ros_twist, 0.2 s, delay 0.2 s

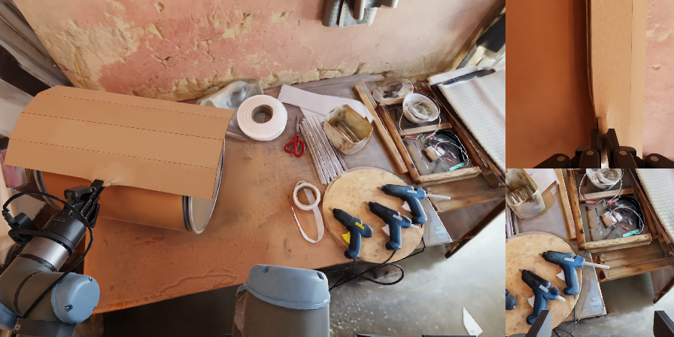R 373 -367 431, 48 -1 -88, 2 -100 2, 87. L 419 683 390, 93 -16 -34, 33 -7 94, 9. Camera 133 298 1058, 45 0 -89, 0 -100 0

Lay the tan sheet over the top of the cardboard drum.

right_twist: {linear: {x: 0.000, y: 0.000, z: 0.000}, angular: {x: 0.00, y: 0.00, z: 0.00}}
right_gripper: {position: 0.088}
left_twist: {linear: {x: 0.001, y: -0.001, z: 0.004}, angular: {x: 0.03, y: 0.01, z: 0.00}}
left_gripper: {position: 0.003}
